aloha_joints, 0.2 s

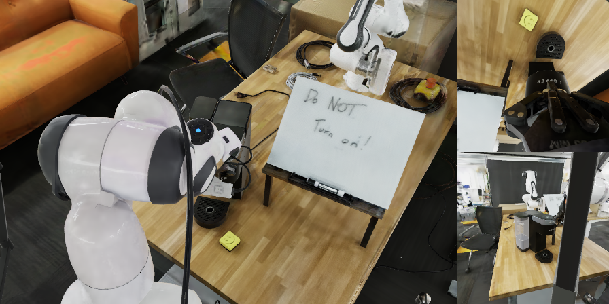R joints 10 1 -7 -153 15 179 -17, 523 7 274, 43 2 -90, -8 100 -1, 0. Camera -264 -256 1219, 67 19 -72, 28 -96 0
[0.171, 0.010, -0.116, -2.674, 0.258, 3.122, -0.291, 0.00]

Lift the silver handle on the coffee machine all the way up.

[0.151, -0.100, -0.129, -2.661, 0.083, 2.987, -0.141, 0.00]
